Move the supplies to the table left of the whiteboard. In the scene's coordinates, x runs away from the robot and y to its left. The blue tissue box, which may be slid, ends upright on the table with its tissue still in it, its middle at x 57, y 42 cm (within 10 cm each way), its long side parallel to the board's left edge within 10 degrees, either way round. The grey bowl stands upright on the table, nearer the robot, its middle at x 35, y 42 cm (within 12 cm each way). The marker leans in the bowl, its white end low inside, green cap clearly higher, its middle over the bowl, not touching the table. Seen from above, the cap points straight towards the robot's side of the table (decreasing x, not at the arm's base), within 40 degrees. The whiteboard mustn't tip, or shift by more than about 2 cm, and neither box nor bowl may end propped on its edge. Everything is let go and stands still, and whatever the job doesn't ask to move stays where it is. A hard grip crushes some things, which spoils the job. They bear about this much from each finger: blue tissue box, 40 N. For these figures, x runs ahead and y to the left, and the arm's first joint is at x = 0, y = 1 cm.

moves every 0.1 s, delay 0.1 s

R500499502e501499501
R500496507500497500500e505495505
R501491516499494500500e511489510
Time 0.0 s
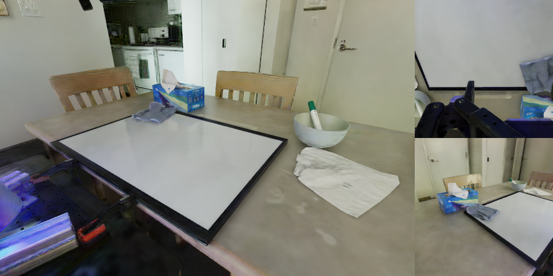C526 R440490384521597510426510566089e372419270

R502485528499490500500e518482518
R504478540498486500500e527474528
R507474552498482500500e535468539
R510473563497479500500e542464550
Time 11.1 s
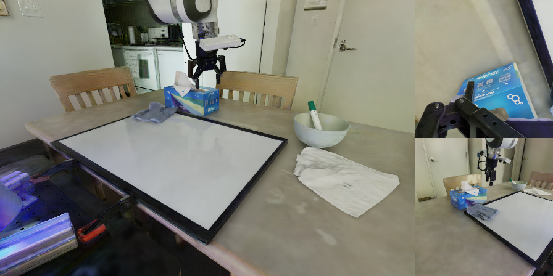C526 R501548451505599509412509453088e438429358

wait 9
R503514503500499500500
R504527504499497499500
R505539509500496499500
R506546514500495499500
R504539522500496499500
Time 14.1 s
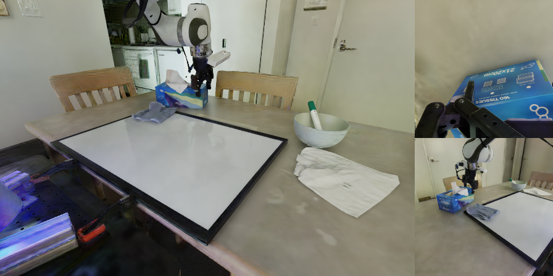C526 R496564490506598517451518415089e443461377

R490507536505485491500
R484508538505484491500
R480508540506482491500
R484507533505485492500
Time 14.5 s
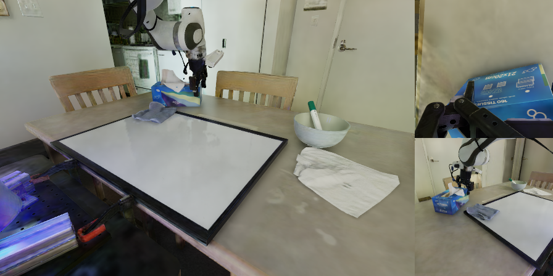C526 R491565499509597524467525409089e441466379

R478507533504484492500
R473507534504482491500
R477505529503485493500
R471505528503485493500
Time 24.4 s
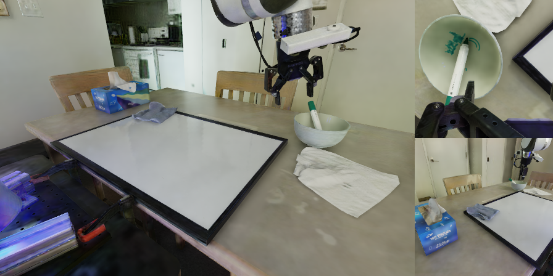C526 R561545391522598503403522491089e456428337

R501502500
hold
hold
hold
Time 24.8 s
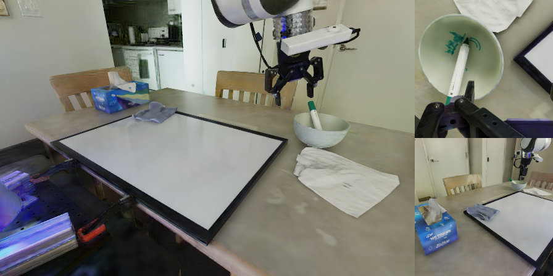C526 R561546391522598503403522491089e456428337

hold
hold
R505511499499500500460
R510522498499500501460
R515534498499500500460
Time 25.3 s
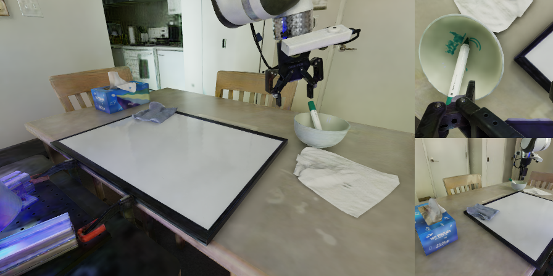C526 R562547391521598502403521491077e457430338

R519542499500500500470
R519544501500499500479
R518542502500499499488
R515532503
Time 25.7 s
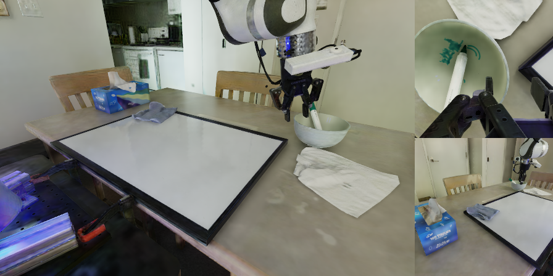C526 R565560390520598501402520491047e462436340

R512524503
R509514503
R507507502
R506502501500499499460
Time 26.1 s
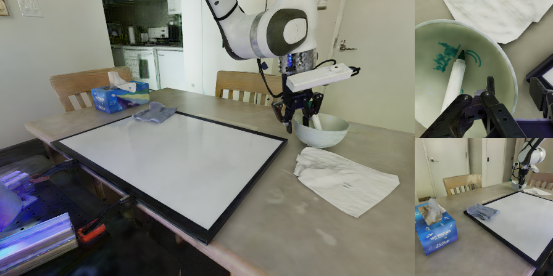C526 R567566390520598501402520491047e465442341

R504500501500499499460
R503499500500499499460
R502500500500499499464
R502500500500499499473
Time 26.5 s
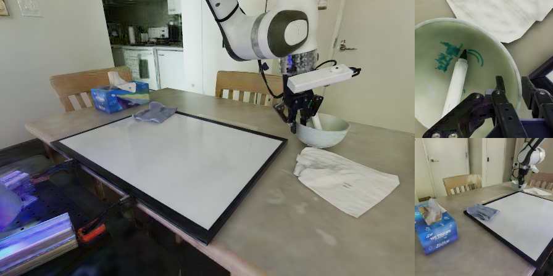C526 R568566391521598501403521491018e466442341

R502500500500499499482
R502500500500499499491
R501500499500500500494
R501500499500500500494
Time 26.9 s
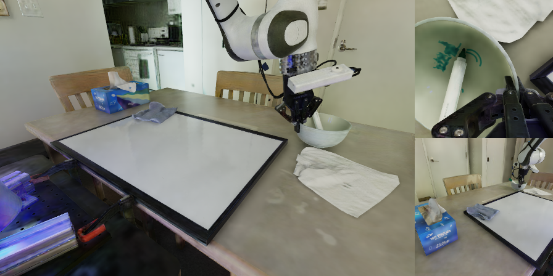C526 R568566391521598502403521490006e466442341

R501500500500500500494
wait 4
R500491500
R499482500
R497472500500492500494
R494464500500484500494
R483461501500478501494
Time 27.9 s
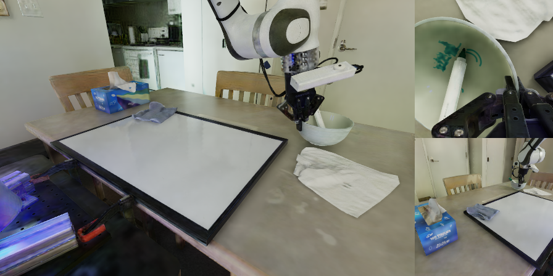C526 R570563392523597503404523485006e466441340

R473462501499475502494
R471472498499481502494
R473481496498489502494
R478488495498495502494
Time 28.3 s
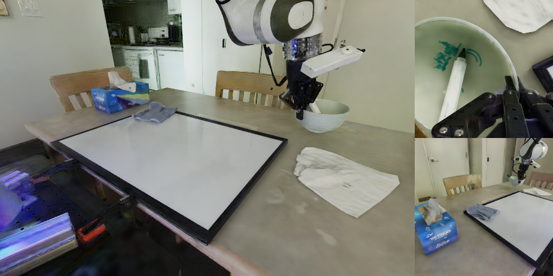C526 R568556393522597509409523467006e464437336

R481492495498497502494
R484493495
R486492495
R488491495
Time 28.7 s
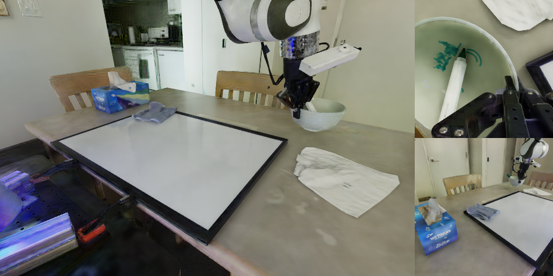C526 R566556393521597508409522464006e463435336

R491492496
R494495497
R497499498
R500502499
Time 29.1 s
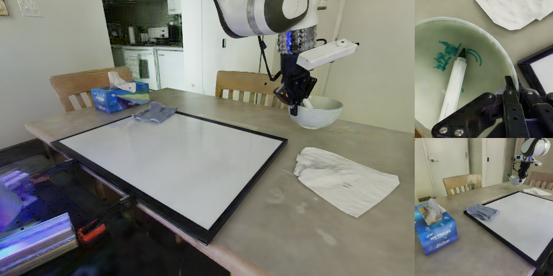C526 R563553392520598507409521463006e462433335

R502503501
R503503501
R503502502
R503502502
R503502502
R503502502
R503502502
R503502502
R503502502
R503502502
R504501502
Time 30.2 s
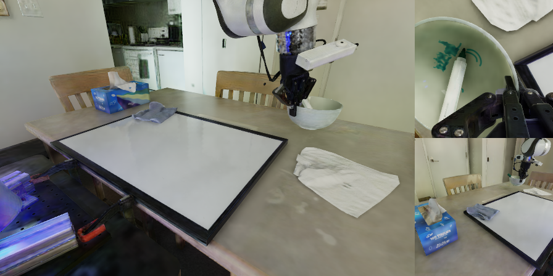C526 R563554391519598507409521463006e461432335

R504501502
R503500502
R502500502
hold
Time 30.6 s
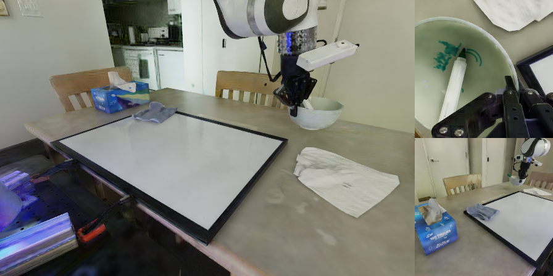C526 R564554392520598507409521464006e462433335

hold
hold
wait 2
R484500502500496500494
R469500504500490500494
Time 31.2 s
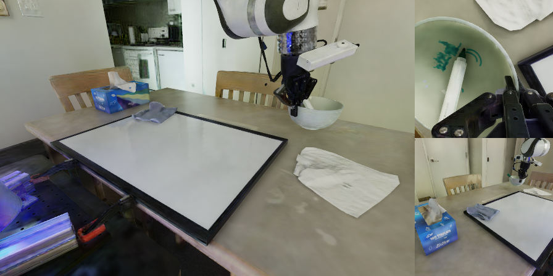C526 R564554392520598508409521463006e462433335

R463500503500488500494
R453497501500485500494
R447493497500483500494
R442490495499482500494
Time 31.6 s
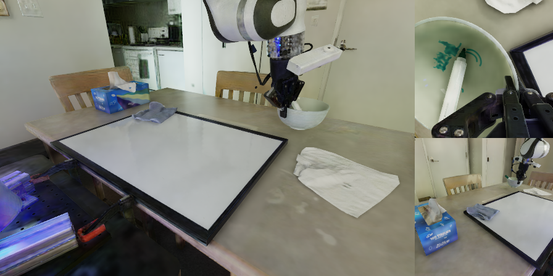C526 R555556397519598511414522454006e460431334

R452489492499485500494
R451490491499485500494
R449490491499484499494
R444492492499482499494
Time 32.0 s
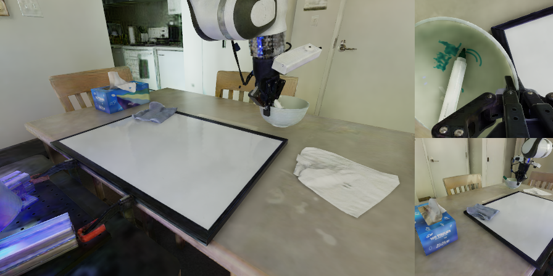C526 R543555398517598514421522442006e456426332

R454492491499485499494
R452492491498485499494
R451491491498484499494
R446492492499482499494
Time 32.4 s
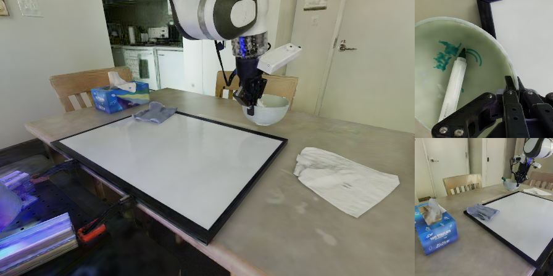C526 R531555400515598516430522432006e452421330

R456492490499486499494
R454492489499485499494
R453492489499484499494
R447492491499483499494
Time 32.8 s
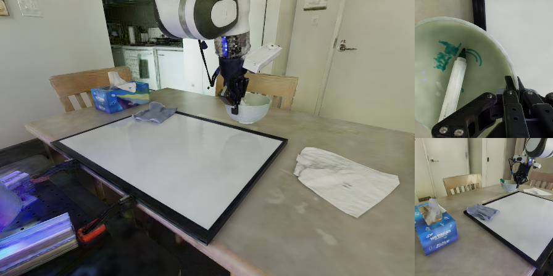C526 R519555402512598518441522422006e447418329

R457493490499487499494
R455493490499487499494
R453492490499487499494
R448493491500486500494
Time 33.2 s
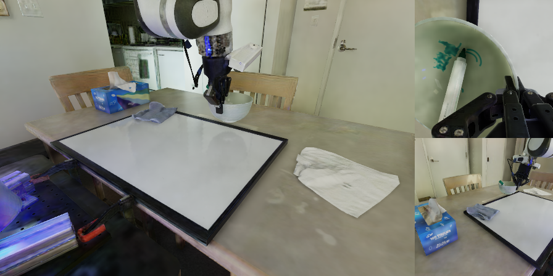C526 R507555403510598519452522415006e443415328

R458493489499489499494
R458493488499489499494
R457493488499489498494
R452494490499488499494
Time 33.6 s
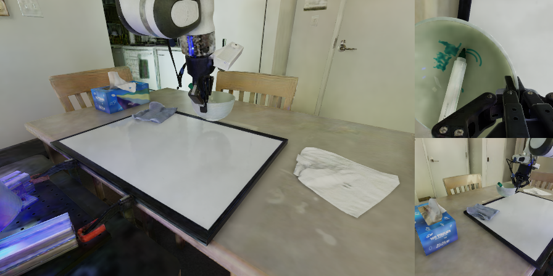C526 R495555405507598521462522410006e439412327

R461494488499491498494
R460494488499490498494
R459495487498489498494
R455495488498488498494
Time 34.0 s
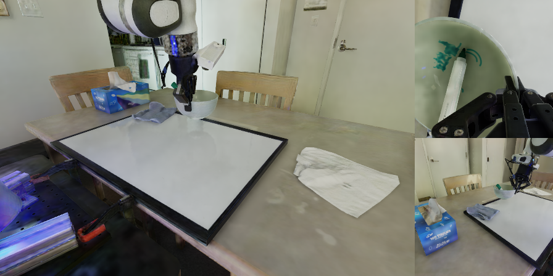C526 R482554407504597522472522407006e434410327

R465496487498491497494
R464496487498490497494
R463496487498489497494
R458496489499487497494
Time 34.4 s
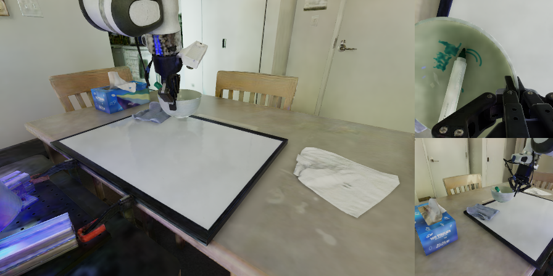C526 R468554409501597523483522404006e428408327

R468496487499490497494
R468497487498488496494
R467498487498487496494
R462499489498485496494
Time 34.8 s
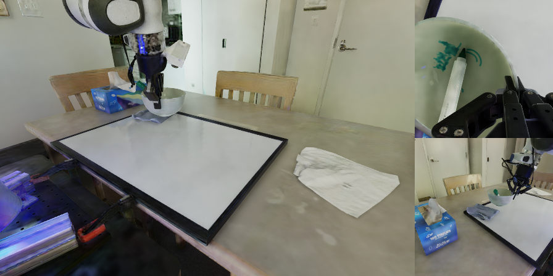C526 R458553411498597523494523403006e423407328

R471499488498489496494
R471499488498487496494
R469499489498486496494
R465499492498484496494
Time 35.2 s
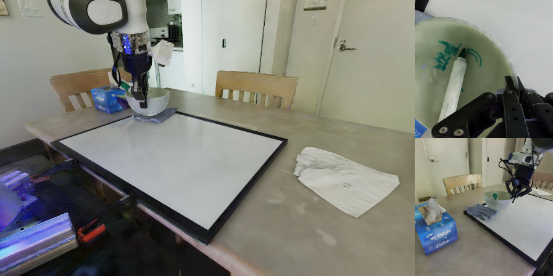C526 R447553413496597524507524403006e418406329

R460499494498481496494
R458499495498480496494
R465500493497482497494
R466500494497480497494
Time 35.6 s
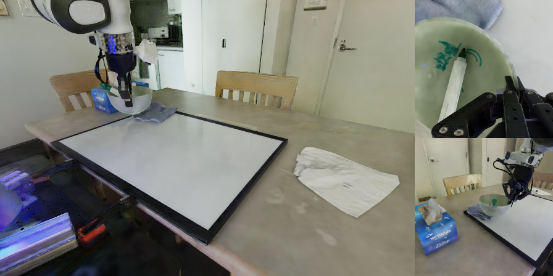C526 R432553416492597523525524406006e414406330

R466501496497478497494
R477501494498483497494
R474501498498482498494
R471501502498480498494
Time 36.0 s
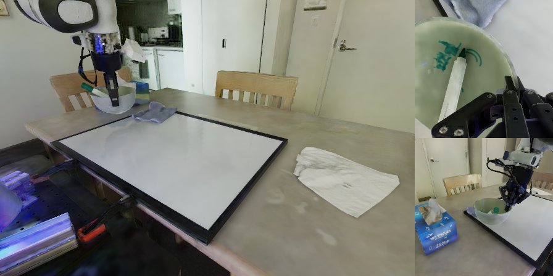C526 R422553418490597522541524412006e411405330

R476501502498482498494
R470502505498484499494
R466504508498485500494
R460506510497486501494e521506512
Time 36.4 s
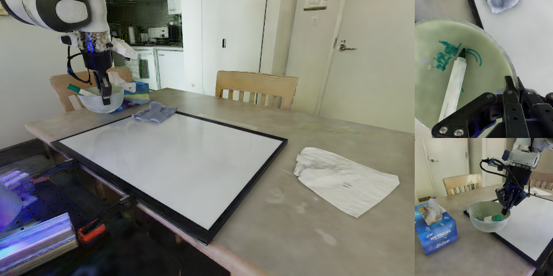C526 R413552421489597520558523421006e412406332

R470506507497490502494e520506510
R469509508497489502494
R469511509497487502494
R465513510497486501494
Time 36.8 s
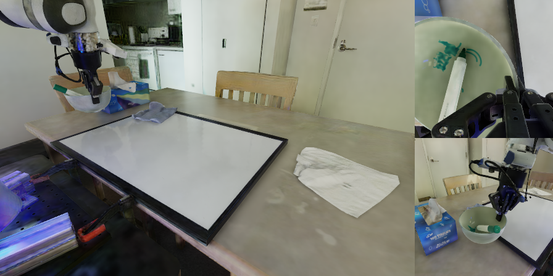C526 R402553425486597518568523430006e417408336

R461517511497484501495
R460521512497483501494
R463523511496484501494
R472527508496487501494
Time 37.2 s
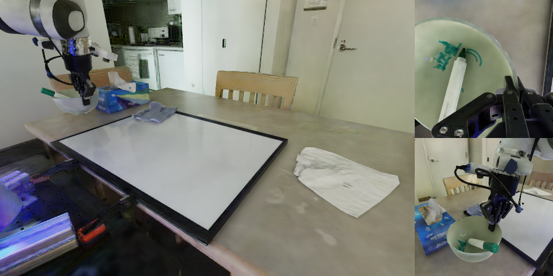C526 R390557430483597516579523443006e420412343

R480531505496491500494
R490529501497495500495
R497524499497497500494
R500517498
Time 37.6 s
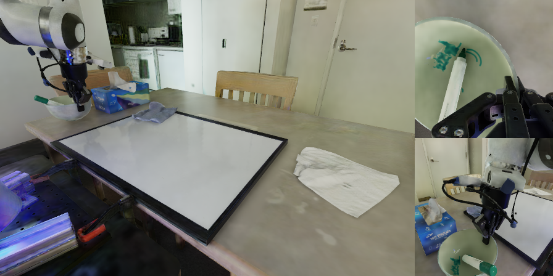C526 R384564432481597512583523449006e423416351

R502511498
R503507498500500499540
R502505497500500499540
R502504496500500498540
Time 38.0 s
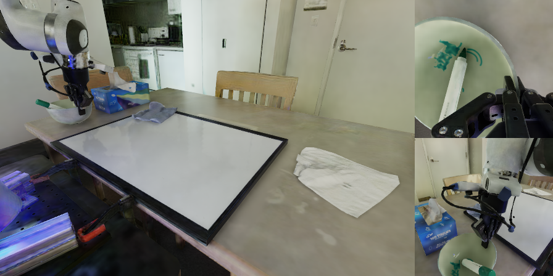C526 R384565433480597512583523450015e424418353

R502504494499500498532
R502504493499501498523
R502503494499501499514
R503502495499500499506
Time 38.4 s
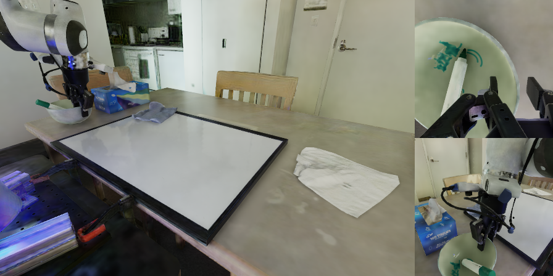C526 R384566432481597512583522449047e423419354

R503500496
R502500496
R501500496
R501499497
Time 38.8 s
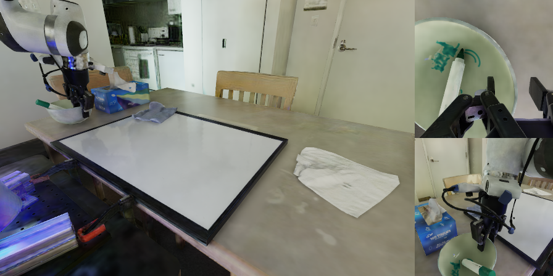C526 R384567432481598511583522449047e423419354

R501499498
R501498499
R502498499
R505478497
R509459495
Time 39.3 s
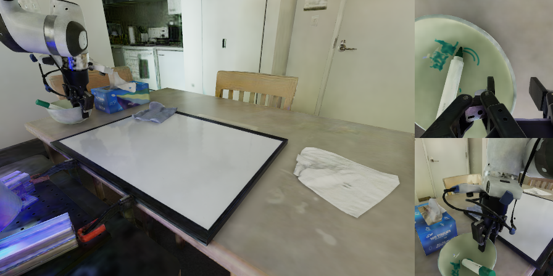C526 R384566432481598511583522449047e423417351

R511438493500500500540
R514425491500500499540
R513444490499499498540
R510467490499499496531e473480465
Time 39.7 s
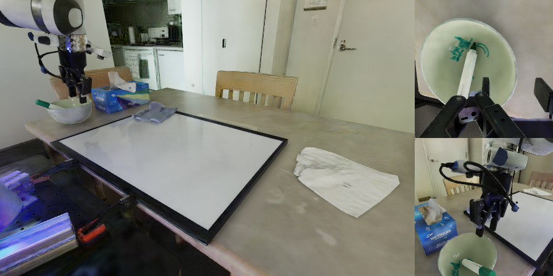C526 R386548432479597513582524448066e420411341

R506488491499499497523e484491483
R501496494499499500514
R500498498499500502505
R499496502
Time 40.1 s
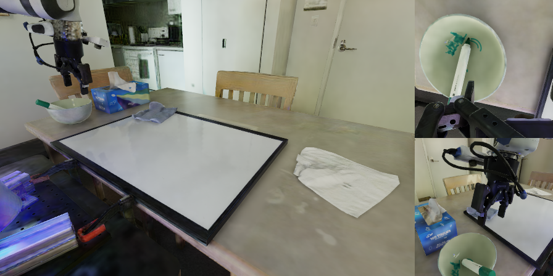C526 R388546429484598511584520449089e415407334

R498495504
R497495505
R497495505
R497496504
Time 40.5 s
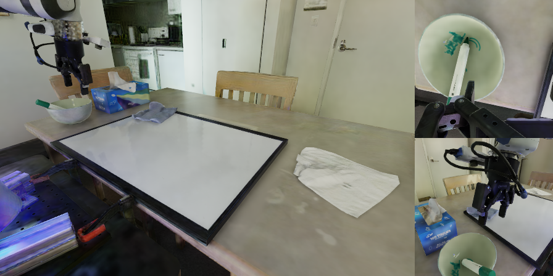C526 R388545429483598511583521449088e415407334

R498497503
R499499502
hold
hold
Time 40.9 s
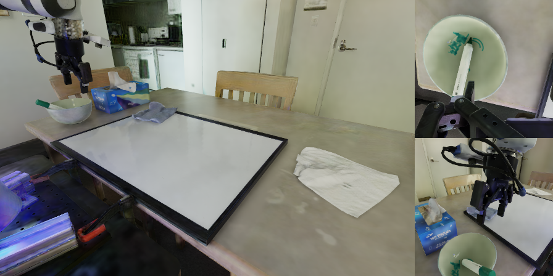C526 R387545430482598511583522449088e415407334

hold
hold
hold
hold
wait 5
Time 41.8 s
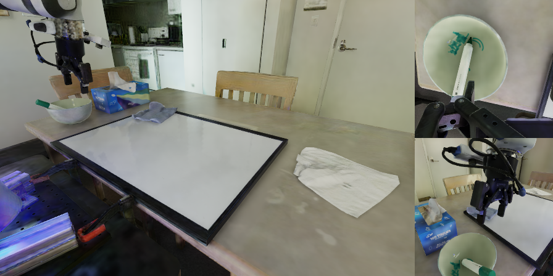C526 R388545430481598511583522449088e416407334

hold
hold
hold
hold
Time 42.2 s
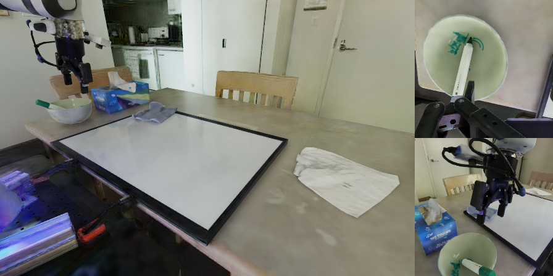C526 R388545430481598511583522449088e416407334

done
